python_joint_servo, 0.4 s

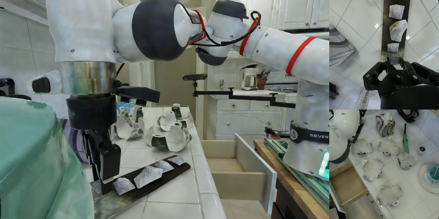R joints -31 64 78 -99 -66 104 16, 578 297 255, 0 0 -100, -72 69 0, 40. Camera 428 550 450, 11 -97 -21, -99 -11 -2
arm.servo_j([-0.538, 1.123, 1.364, -1.720, -1.157, 1.813, 0.273])
arm.gripper.move(0.040)

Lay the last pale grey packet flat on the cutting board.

arm.servo_j([-0.540, 1.139, 1.347, -1.734, -1.180, 1.835, 0.283])
arm.gripper.move(0.020)
